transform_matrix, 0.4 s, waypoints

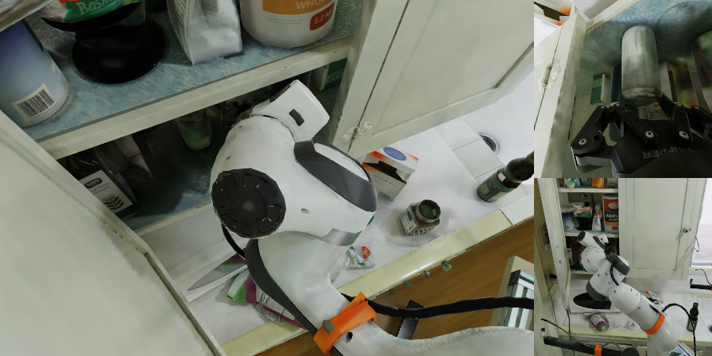R 724 -122 495, 32 -72 -61, 92 40 0, 67. Camera 538 224 1006, 22 -38 -90, -87 -49 0
matrix: -0.242 0.917 0.316 0.724 0.562 0.399 -0.724 -0.122 -0.791 0.002 -0.612 0.495; gripper: 0.067

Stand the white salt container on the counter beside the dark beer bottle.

matrix: -0.243 0.917 0.315 0.670 0.563 0.398 -0.725 -0.088 -0.790 0.001 -0.613 0.518; gripper: 0.027
